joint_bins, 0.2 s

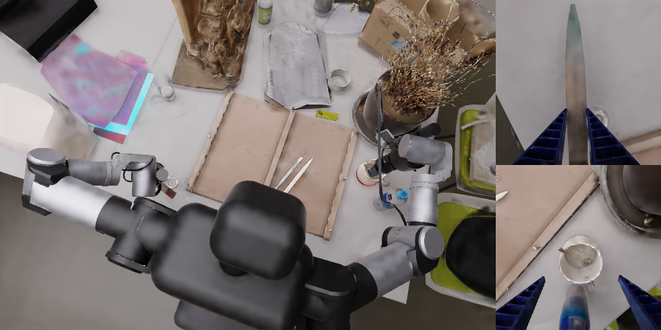R joints -56 -55 32 -61 -70 84 -126, 476 -366 144, 14 13 -98, 70 -71 0, 102. L joints -4 93 -49 -136 33 63 -52, 167 401 75, 12 28 -95, 95 -30 4, 27. Camera 15 -22 1318, 25 8 -96, 33 -94 0

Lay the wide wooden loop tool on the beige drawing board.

128 128 128 128 128 128 128 255 118 112 126 122 123 146 139 0
